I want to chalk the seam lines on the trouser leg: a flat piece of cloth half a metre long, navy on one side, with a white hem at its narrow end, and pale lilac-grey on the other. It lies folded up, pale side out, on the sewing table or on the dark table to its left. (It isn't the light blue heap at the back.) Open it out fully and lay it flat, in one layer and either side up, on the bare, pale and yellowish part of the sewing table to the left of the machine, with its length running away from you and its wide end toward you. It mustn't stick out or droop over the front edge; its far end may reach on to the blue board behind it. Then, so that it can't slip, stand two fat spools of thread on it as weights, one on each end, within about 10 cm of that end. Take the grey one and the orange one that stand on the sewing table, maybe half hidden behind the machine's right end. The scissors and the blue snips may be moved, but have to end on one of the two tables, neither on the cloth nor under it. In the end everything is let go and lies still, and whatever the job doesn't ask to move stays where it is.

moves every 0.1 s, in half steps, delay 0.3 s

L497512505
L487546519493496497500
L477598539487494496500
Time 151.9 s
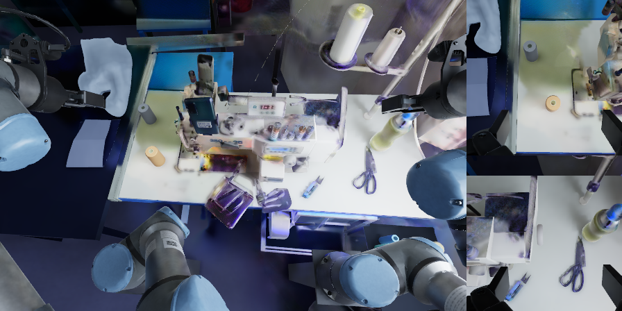C564 R593624337504589545600498495088 L398619346502587548600501494088

L475648551480490493500
L484688554478488494500
L498714543475486495500
L513730528473486497500
L528726507473488499500
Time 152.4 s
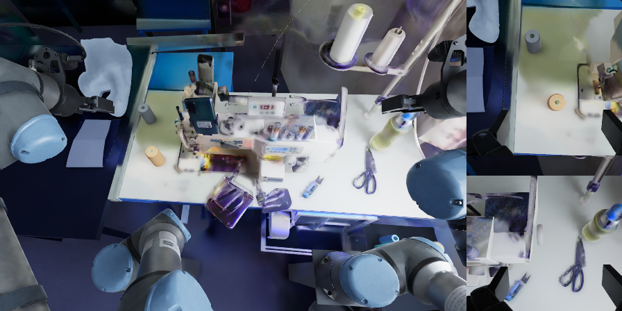C564 R593624337504589545600498495088 L394638353502591541600498498088

L537708489476488502500
L540676474480490504500
L535634469485492505500
L524582475490494502500
L512536488
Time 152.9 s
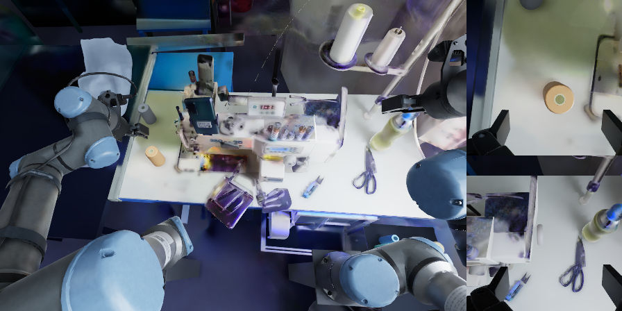C564 R593624337504589545600498495088 L398687357500597523600498509088

L504510497
hold
hold
hold
hold
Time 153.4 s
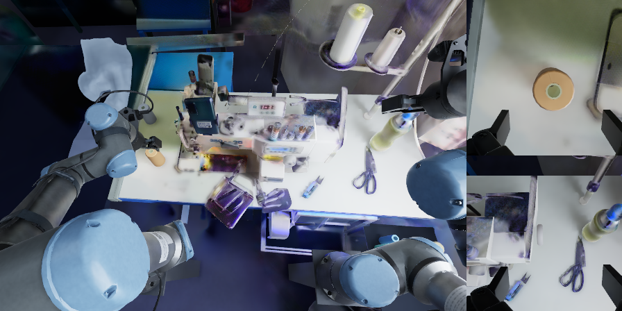C564 R593624337504589545600498495088 L402701353498599517599500512088

L498522509
L497574525
L496620533
L501614524
L500560510
L500516502
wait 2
